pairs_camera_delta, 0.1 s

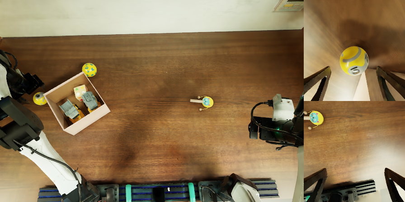R 374 91 605, 13 10 99, 99 8 -13, 95. L -494 -24 787, 2 38 92, 67 -69 27, 79. Camera 792, 0 -36 -93

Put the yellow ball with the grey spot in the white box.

R: position x=+0 y=+0 z=+0 | L: position x=+3 y=+13 z=+19 rotation rx=+0.9 ry=-0.7 rz=+0.4 grip=-1
